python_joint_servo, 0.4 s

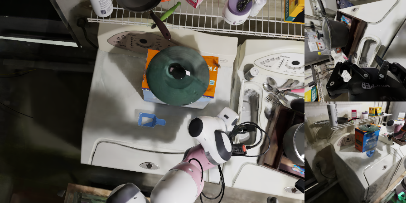R joints -36 10 -6 -125 -80 156 16, 476 -461 128, 17 -70 -69, -17 67 -72, 89. Camera 256 -96 1401, 21 4 -98, 17 -98 0
arm.servo_j([-0.622, 0.175, -0.103, -2.176, -1.397, 2.724, 0.273])
arm.gripper.move(0.089)

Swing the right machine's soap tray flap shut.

arm.servo_j([-0.689, 0.299, -0.128, -2.036, -1.314, 2.816, 0.136])
